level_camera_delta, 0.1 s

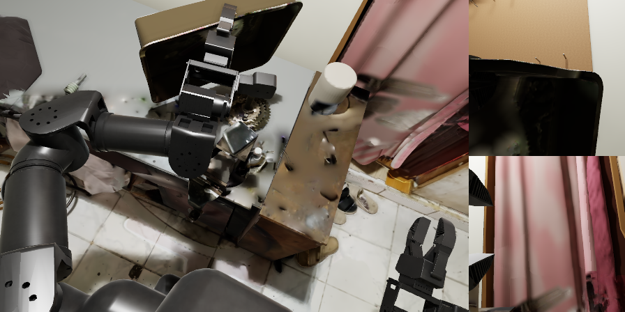R 519 605 123, 40 -22 89, 1 97 23, 56. L 27 420 531, 18 -7 98, -6 99 8, 1. Camera 826, 8 91 41, 100 -9 0

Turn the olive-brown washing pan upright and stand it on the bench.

R500500500500500500502 L446535517493482494499
